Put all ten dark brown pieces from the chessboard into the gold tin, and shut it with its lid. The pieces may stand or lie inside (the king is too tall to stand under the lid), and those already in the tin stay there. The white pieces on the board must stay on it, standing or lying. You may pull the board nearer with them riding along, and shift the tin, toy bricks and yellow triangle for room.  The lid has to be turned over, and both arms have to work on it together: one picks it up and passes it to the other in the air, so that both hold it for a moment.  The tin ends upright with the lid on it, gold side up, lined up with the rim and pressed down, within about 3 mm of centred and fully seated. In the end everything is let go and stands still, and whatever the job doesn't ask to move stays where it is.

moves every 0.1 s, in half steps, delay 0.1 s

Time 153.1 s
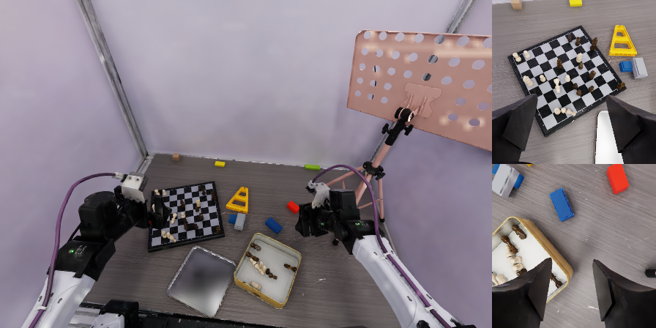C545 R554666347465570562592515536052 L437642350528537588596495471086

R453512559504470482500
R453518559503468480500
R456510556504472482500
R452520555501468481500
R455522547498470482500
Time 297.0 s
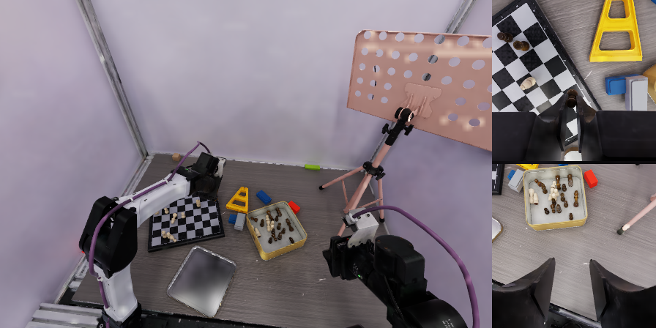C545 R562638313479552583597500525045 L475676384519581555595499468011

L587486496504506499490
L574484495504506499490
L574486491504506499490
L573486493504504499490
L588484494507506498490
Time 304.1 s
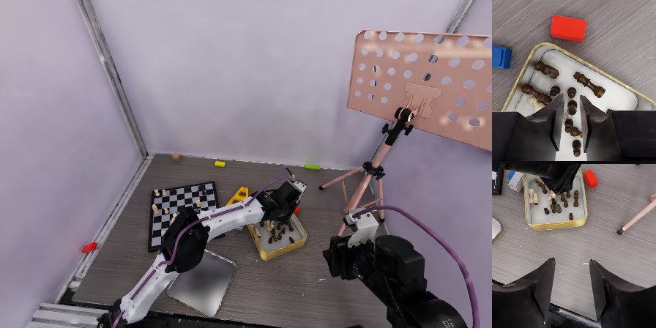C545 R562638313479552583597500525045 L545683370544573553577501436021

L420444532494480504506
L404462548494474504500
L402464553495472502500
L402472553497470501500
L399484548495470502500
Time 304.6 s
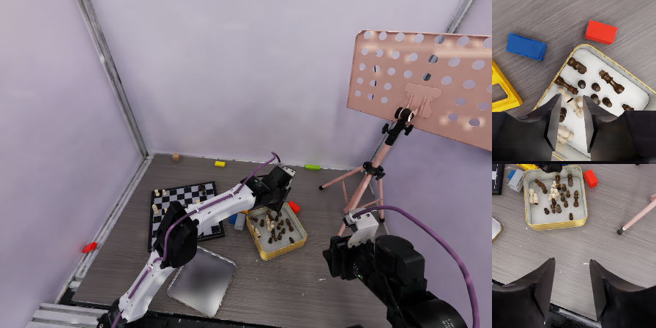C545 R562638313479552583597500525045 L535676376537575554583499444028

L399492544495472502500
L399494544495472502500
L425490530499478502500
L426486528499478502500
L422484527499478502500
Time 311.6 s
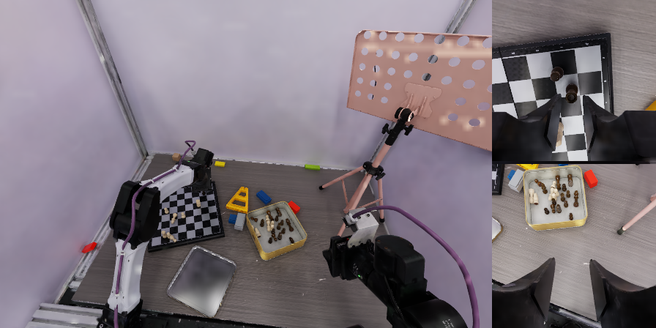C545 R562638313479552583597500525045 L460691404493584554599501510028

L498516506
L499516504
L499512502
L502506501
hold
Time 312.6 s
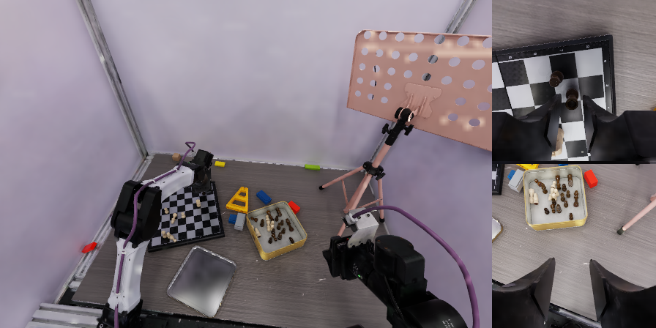C545 R562638313479552583597500525045 L460694405494584554600501509025

L500498500500500500485
L500498500500500500495
L500498500500500500495
L500498500500500500495
L500480500
L500462500
L503422497
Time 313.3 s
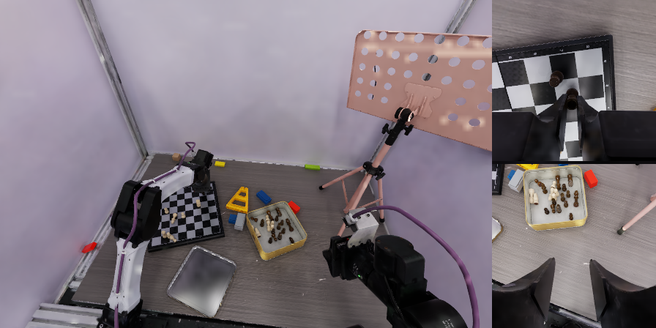C545 R562638313479552583597500525045 L460693405494584554600501509013

L508384496500504500490
L537374486500518500490
L566386467499532502490
L584422446495542502490
L599446434495548502490
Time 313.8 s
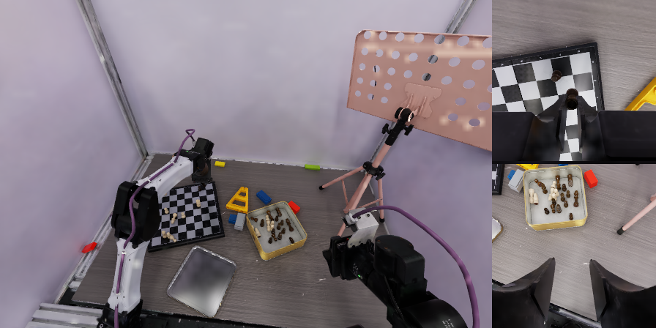C545 R562638313479552583597500525045 L463681406496584555600502504012

L583452447498542499490
L578448456503540499490
L575446459503540497490
L566444465505534498490
L576444460505538498490
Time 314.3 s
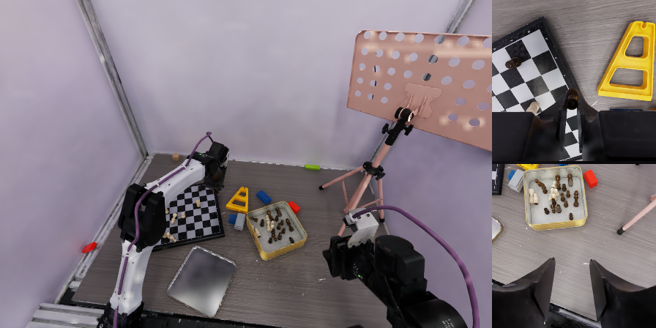C545 R562638313479552583597500525045 L477681398508587549598503479012

L585442454506542496490
L573442463506538496490
L576446455504540495490
L577446452504542495490
L566450458504536495490
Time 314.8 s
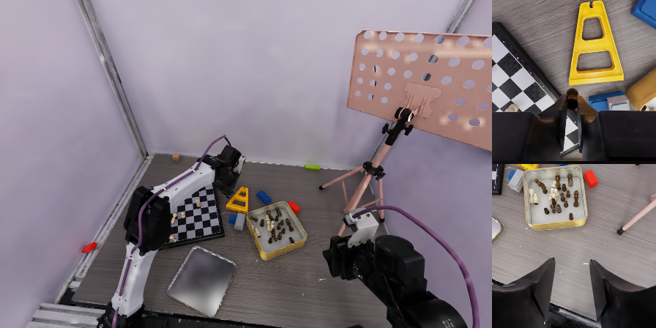C545 R562638313479552583597500525045 L490680391518587545591503458012

L572454450503540497490
L576454445501542496490
L563458451501536496490
L567462444501540496490
L570468436499542496490
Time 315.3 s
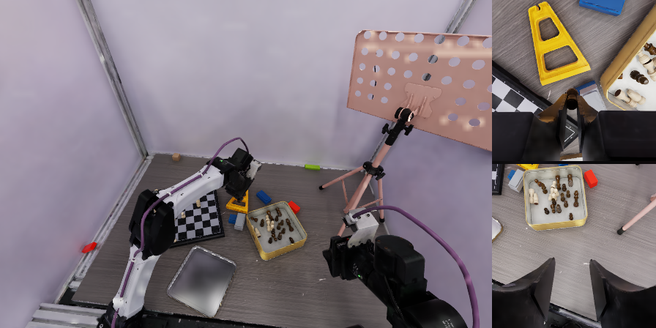C545 R562638313479552583597500525045 L502677384528587540579503439012

L559470445499536497490
L564468436499540497490
L568470431499542497490
L558476440499536497490
L562482431496540499490
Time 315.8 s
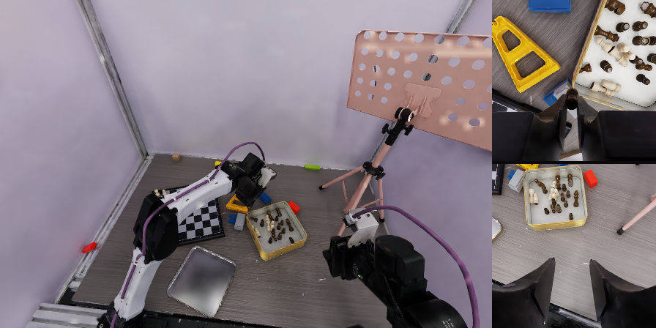C545 R562638313479552583597500525045 L512676374536588532564502423012

L565484428496542499490
L556486440496536499490
L557512438496536499490
L552538438496536501490
L546548444495532502490
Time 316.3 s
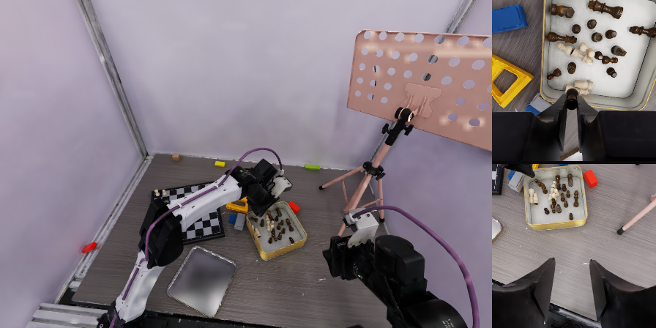C545 R562638313479552583597500525045 L522674365542587525548502412012

L535562457496524501490
L527564474496516499490
L518558485497510497490
L517544494500506494490
L520532497500506494490
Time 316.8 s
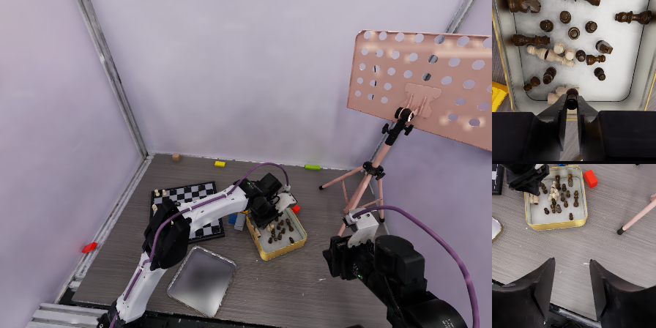C545 R562638313479552583597500525045 L525685359541590517537500407012

L519526494500504494490
L518518496500504494490
L515520493500504494490
L514522490
L514520490
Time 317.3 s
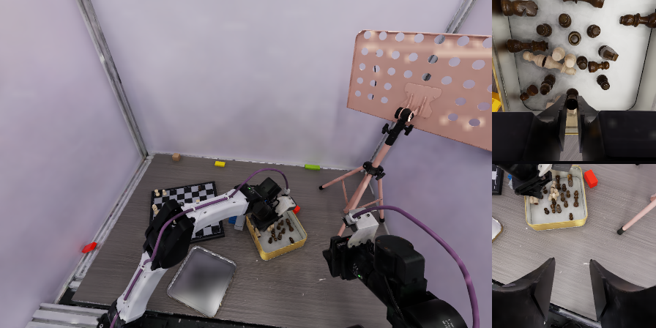C545 R562638313479552583597500525045 L526691359543589518536501407012

L514518492
L514514492
L512512490
L512508490
L512506490
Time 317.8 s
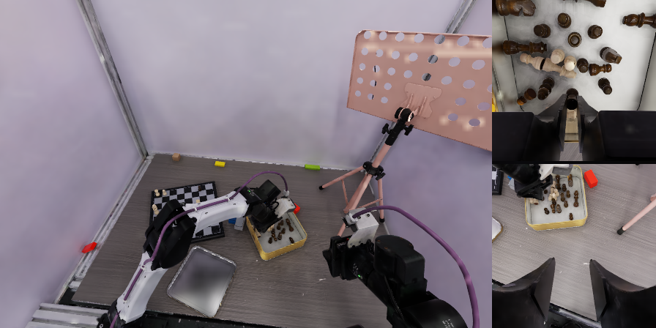C545 R562638313479552583597500525045 L526693359543588518536501407012

L510506489
L510506489
L509506488
L508504490
L505502491
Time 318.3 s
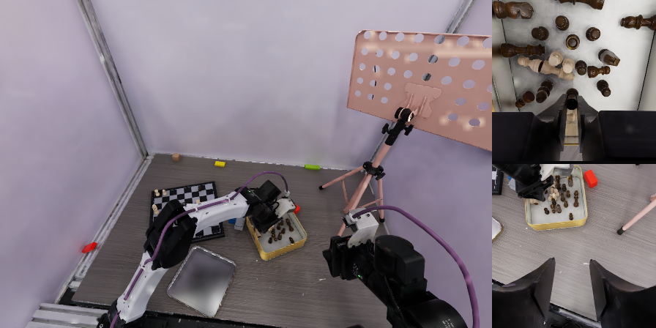C545 R562638313479552583597500525045 L527694359544588517536500407012

L502500494
hold
hold
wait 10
L499498502500500500514
L499498502500500500511
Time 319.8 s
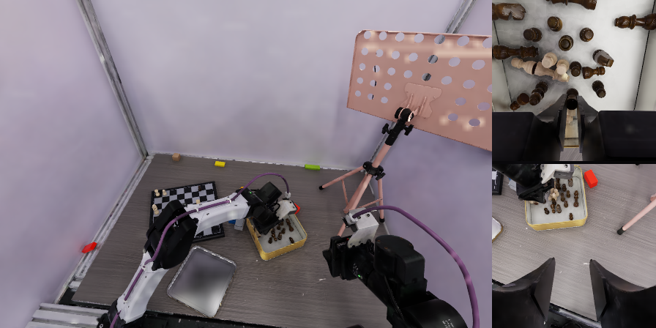C545 R562638313479552583597500525045 L527694358545588516535500406013

L499498502500500500510
hold
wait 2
L502480501
L502464501
L499424502
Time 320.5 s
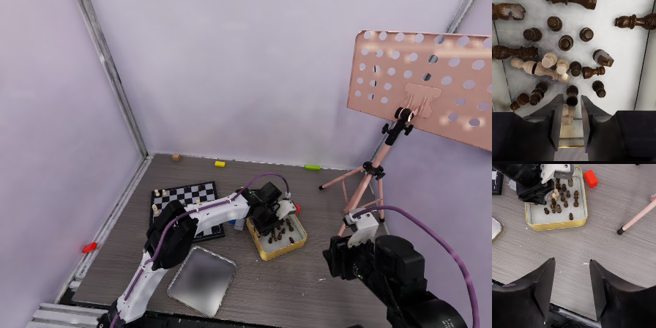C545 R562638313479552583597500525045 L527694358544588516534500406023

L501390504
L476380525500492500500
L449388541500484500500
L421434552497478503500
L404466563496474505500
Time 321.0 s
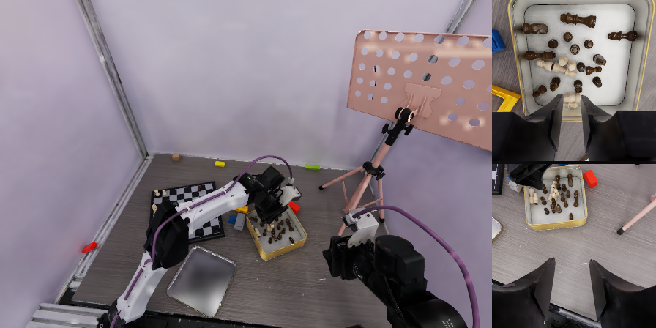C545 R562638313479552583597500525045 L528678362546587519536501407023

L408474566497474501500
L417472563501474498500
L422472557503476497500
L424472557504476495500
L423470559507474494500
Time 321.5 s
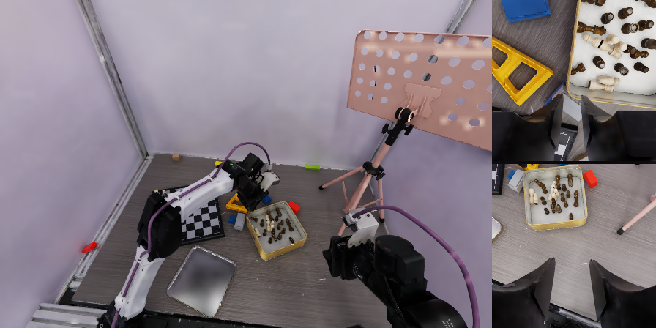C545 R562638313479552583597500525045 L512678375540589523550499414023

L423468564509474493500
L423468565509474493500
L423468564510474491500
L422470561512474491500
L419472558510472491500
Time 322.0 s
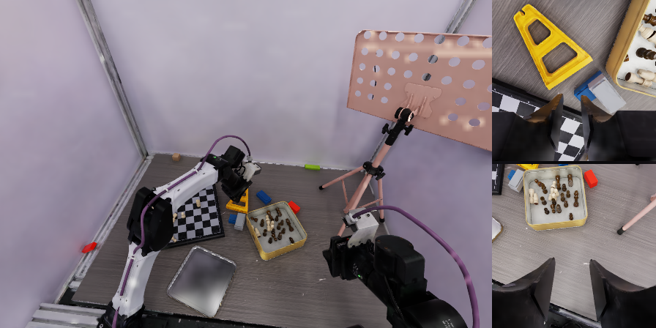C545 R562638313479552583597500525045 L497680386537588529562499422023

L418470555512472491500
L418468555512472491500
L417470553512472491500
L416470550512472491500
L414472547512472491500
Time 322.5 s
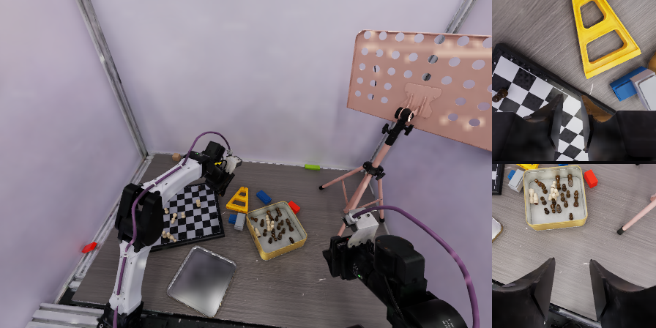C545 R562638313479552583597500525045 L480681395533588535573500432023

L417472546511474493500
L443470534511480493500
L450468531511482493500
L457472525509484493500
L457472525509484493500
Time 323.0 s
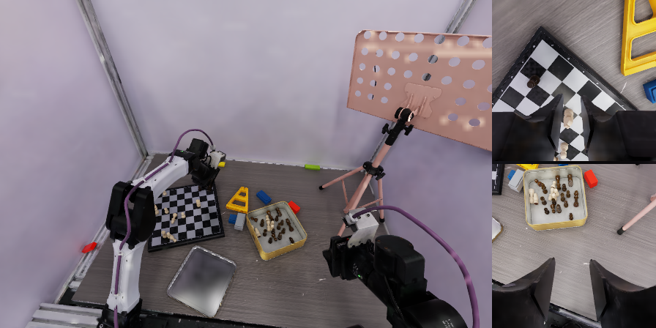C545 R562638313479552583597500525045 L467682401529587540581500441023

L454470526509484493500
L462470522509484493500
L473470516508488495500
L481472512508490495500
L481472512508490495500
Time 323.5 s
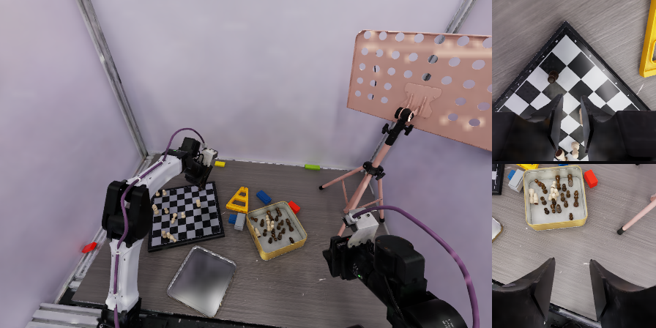C545 R562638313479552583597500525045 L460683404527586543584500446023

L478472513508490495500
L476470514508490495500
L477470515508490495500
L483470511507490494500
L490470509507492494500
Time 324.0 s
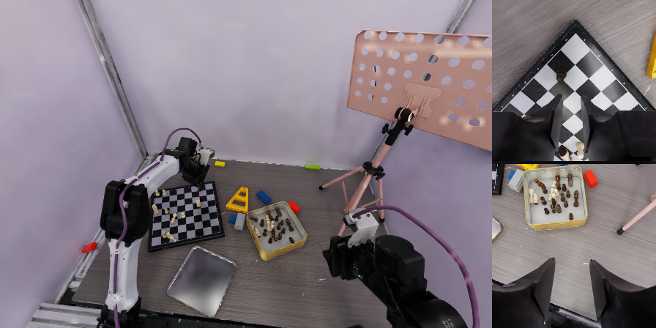C545 R562638313479552583597500525045 L457683405526586544586500448023

L495470507507494494500
L495470507506494496500
L495472507506494496500
L495470507506494496500
L495472507506494496500
L495472507508496496500
L498476506507498498500
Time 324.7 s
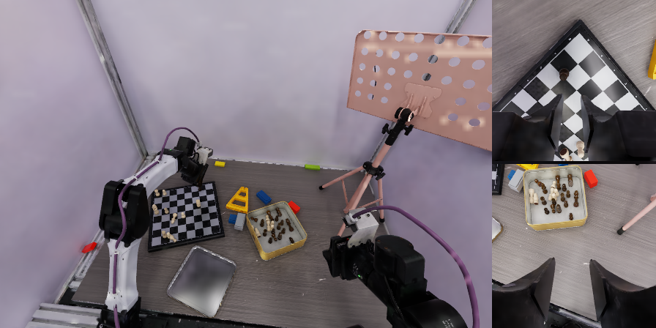C545 R562638313479552583597500525045 L456682406526586545587500450023

L501486504
hold
L502510501
L503512499
L503512499
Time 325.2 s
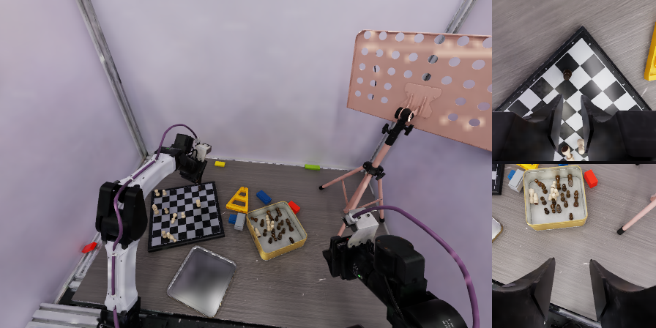C545 R562638313479552583597500525045 L456678407527583548587500451023

L501512498
L501512498
L501512498
L501512498
L501512496
L501512496
L501510498
L499510497
L498508499
L498508499
L500506500
L497516503
L495528507
L493544514
L494554517
L491548518
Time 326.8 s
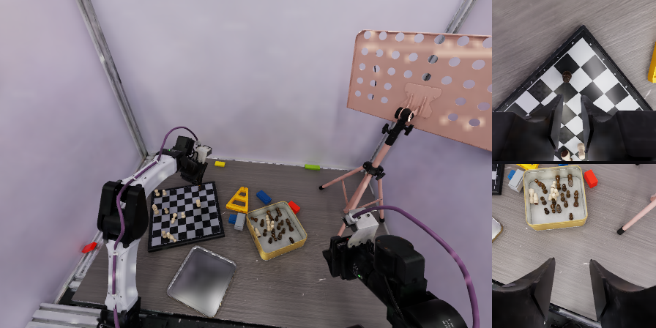C545 R562638313479552583597500525045 L456682407526584547587500451023

L493540519
L493528519
L495520519
L494520515
L495520513
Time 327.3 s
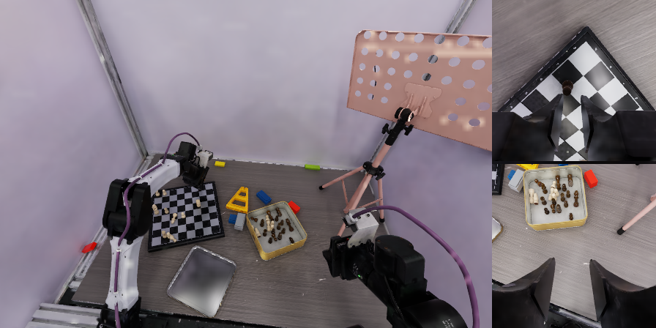C545 R562638313479552583597500525045 L456690409526584547587500451023

L495516509
L495516509
L495516509
L497516509
L495514507
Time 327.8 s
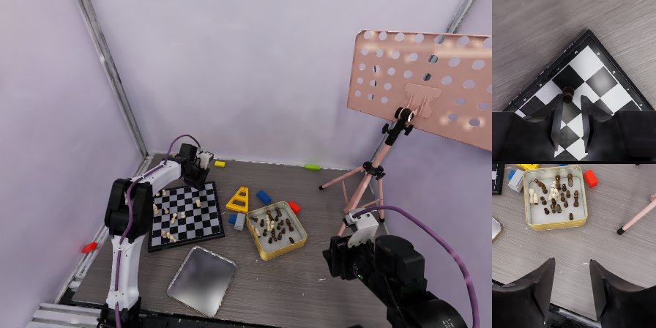C545 R562638313479552583597500525045 L457693410526584547587500451023

L494510504
L494504504
L494502504
L494502504
L494502504
L495502502
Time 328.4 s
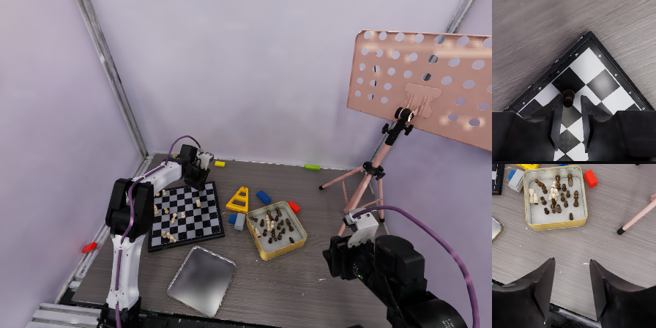C545 R562638313479552583597500525045 L457694410526584548587500451023

L495502502
hold
hold
hold
hold
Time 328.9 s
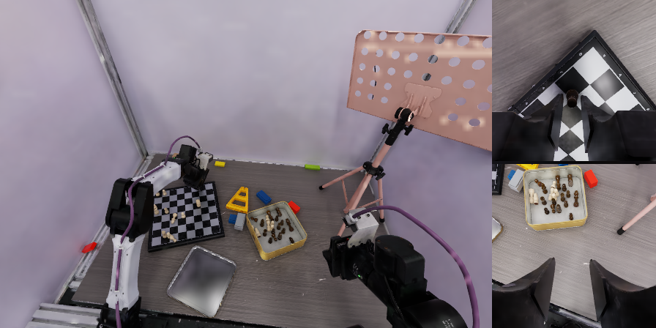C545 R562638313479552583597500525045 L456694411526584548587501451023

L503498499499500497482
L503498499499500497482
L503498499499500497488
L503498499499500497494
L500498500500500500494
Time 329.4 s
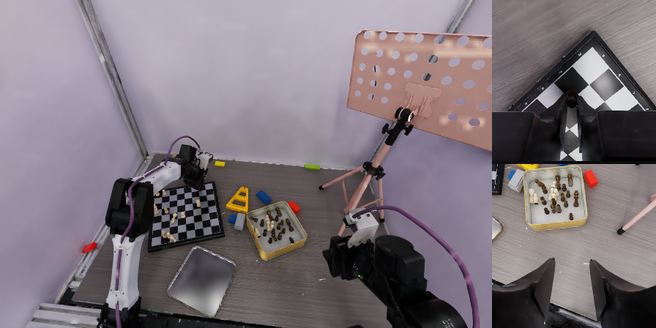C545 R562638313479552583597500525045 L456694411526584548587500451012

L500498500500500500494
L500478500
L500460500
L507416498
L516376497501502498490
L542382485501508498490
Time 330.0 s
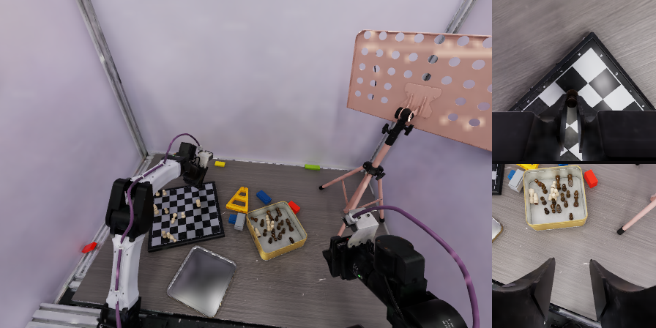C545 R562638313479552583597500525045 L456690412527584548587500451012

L567408469501512498490
L582442449496516499490
L576460449494514498490
L582454456501514496490
L583450466506512496490
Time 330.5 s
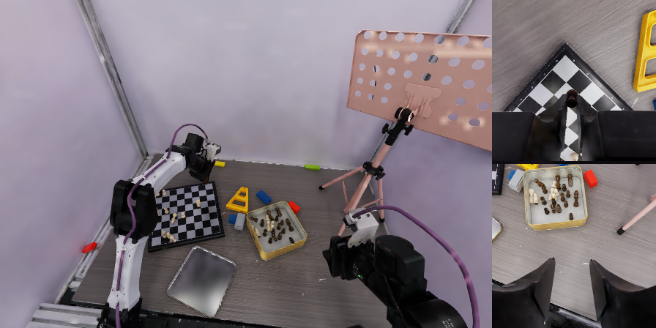C545 R562638313479552583597500525045 L464681410530584545584499446012

L593448466508514495490
L581448472508512495490
L588448470509514493490
L586448474511512493490
L593450472512514491490
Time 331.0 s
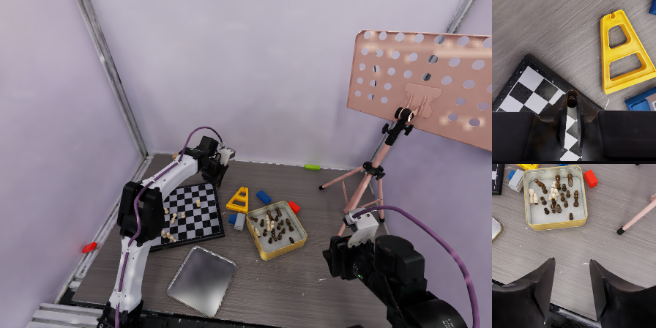C545 R562638313479552583597500525045 L478681404535584541578498438012

L583450477512512491490
L588452475512512491490
L590454475512512491490
L598456472512514490490
L585462476512512491490
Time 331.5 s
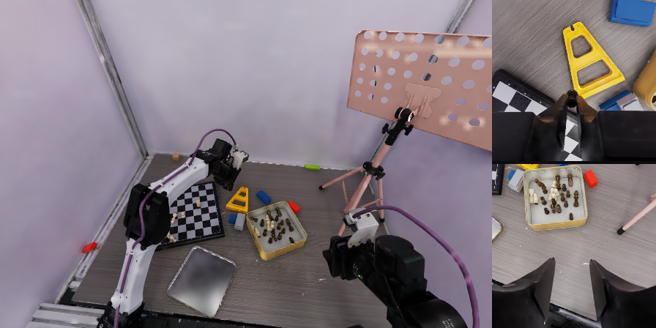C545 R562638313479552583597500525045 L493678398540583539572498431012

L586470470510514491490
L584472467509512493490
L592472463508514490490
L584474469507512492490
L586476463507514492490
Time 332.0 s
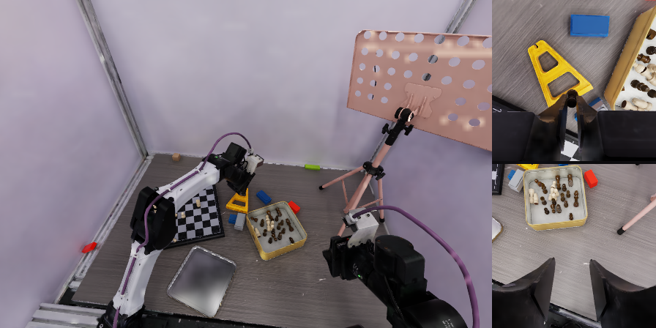C545 R562638313479552583597500525045 L507676391546581537565498424012

L583482458507514492490
L588484451507516492490
L577484458507514492490
L577486452505514491490
L576488449505514493490
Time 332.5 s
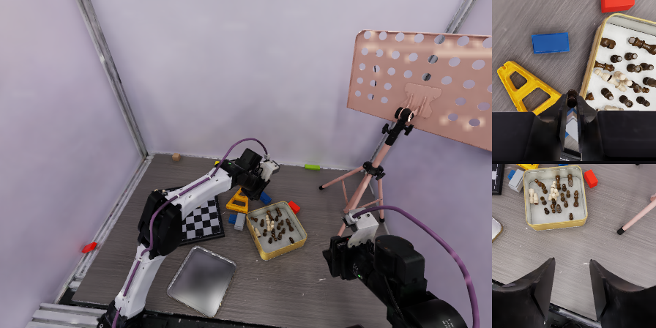C545 R562638313479552583597500525045 L520675384552579534556499417012

L581488442505514493490
L573490446505514493490
L576488443505514493490
L576486445505514491490
L580486440505514491490
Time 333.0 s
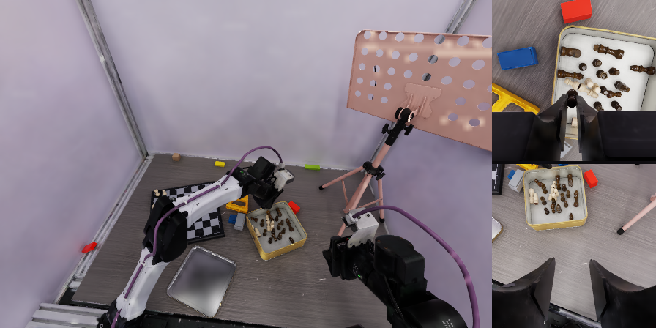C545 R562638313479552583597500525045 L531675374556577529548499412012

L570486449505512491490
L573492446507512492490
L575496447508512490490
L580502444508514490490
L566504454505510491490
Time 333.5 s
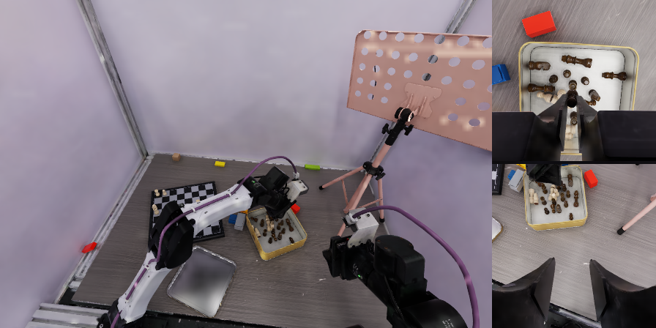C545 R562638313479552583597500525045 L542676364560576525539499408012

L548524467505506493490
L531534484504502495490
L522540491504500495490
L518542492
L517538494
